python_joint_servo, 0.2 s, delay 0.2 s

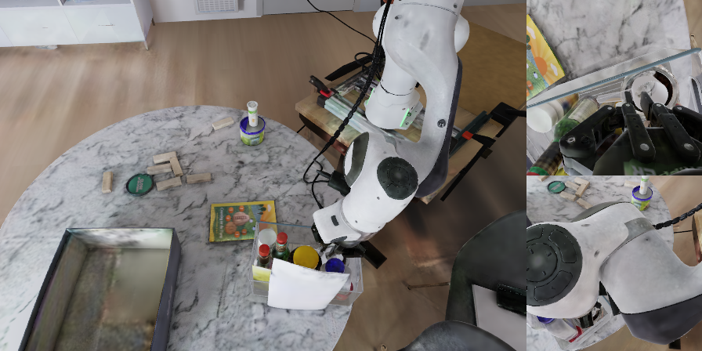R joints 19 26 6 -111 -20 136 18, 574 233 99, 6 -17 -98, -35 92 -18, 18. Camera 914 383 842, -39 -46 -80, -76 65 0
arm.servo_j([0.328, 0.458, 0.111, -1.931, -0.351, 2.379, 0.311])
arm.gripper.move(0.018)

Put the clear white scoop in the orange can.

arm.servo_j([0.274, 0.282, 0.151, -1.899, -0.159, 2.201, 0.131])
arm.gripper.move(0.023)
